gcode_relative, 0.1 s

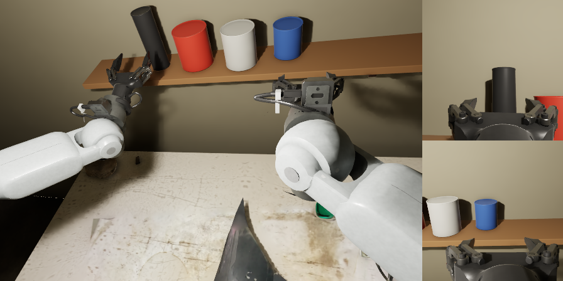R 688 -249 515, 97 0 -26, 0 -100 0, 89. L 810 221 536, 97 0 26, 0 -100 0, 89. Camera 157 -210 894, 64 27 -72, 18 -96 -20

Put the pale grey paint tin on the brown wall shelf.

T2 G91 G1 X-8.8 Y1.4 Z-0.2 A0.0 B0.0 C0.0 S89.2
